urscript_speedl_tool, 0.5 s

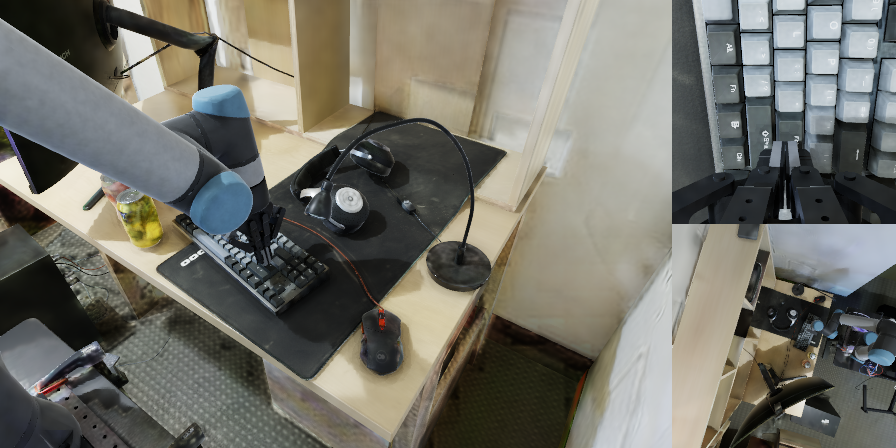R -143 564 570, 12 99 -13, 71 1 71, 1. Camera 627, -1 65 76, 100 2 0

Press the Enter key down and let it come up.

speedl(in_tool([-0.007, -0.022, -0.178, -0.01, 0.00, 0.00]), a=5)
rq_move(45)
